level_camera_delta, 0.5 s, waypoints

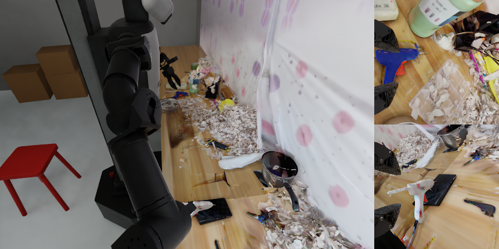R -4 603 312, 36 64 67, -68 68 -28, 53. L -72 669 1355, 53 81 -24, -43 1 -90, 53. Camera 742, 0 61 79, 100 0 0

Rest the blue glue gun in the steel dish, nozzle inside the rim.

R500500500500500500501 L523496524498482496505
